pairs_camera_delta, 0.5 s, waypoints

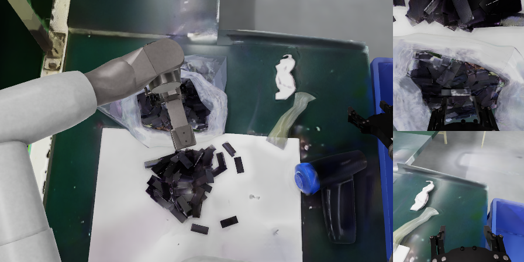R 393 -51 1003, -18 -58 80, 98 -19 8, 70. L -67 -76 1071, -4 18 98, -96 28 -9, 50. Camera 1051, 0 -30 -96

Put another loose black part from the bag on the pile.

L: position x=-1 y=+5 z=+23 rotation rx=+0.0 ry=-0.1 rz=-0.1 grip=+1
